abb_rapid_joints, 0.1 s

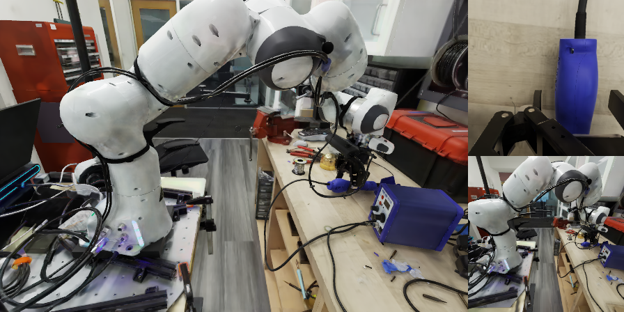R joints -11 54 35 -86 -31 123 27, 645 198 24, -13 -1 -99, -10 99 1, 71. Camera 209 -477 480, 4 89 -45, 100 -4 3
MoveAbsJ [-10.6,53.6,34.8,-85.7,-31.0,122.8,26.6], vmax, fine, tool0;
g_MoveTo 71.1;

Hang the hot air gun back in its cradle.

MoveAbsJ [-10.6,52.7,34.5,-86.5,-31.0,122.9,27.0], vmax, fine, tool0;
g_MoveTo 70.2;
